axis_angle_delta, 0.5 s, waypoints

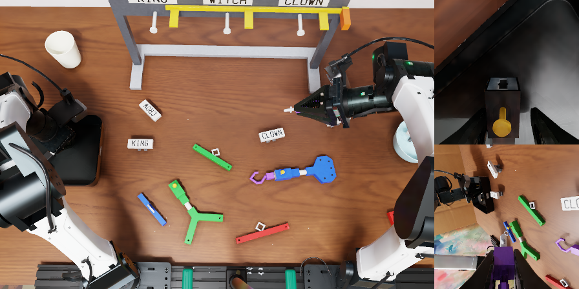R 343 -132 191, 7 88 -48, -12 -47 -88, 13. L 332 434 24, 9 -8 -99, -62 -78 1, 36. Camera 10 43 892, 34 1 -94, 1 -100 0

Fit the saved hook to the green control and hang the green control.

right position: 0.0 0.0 0.0; rotation: 0.09 -0.79 0.60 0.6; gripper: 0.0
left position: 0.0 0.0 1.9; rotation: -0.72 0.69 -0.04 0.9; gripper: 3.6
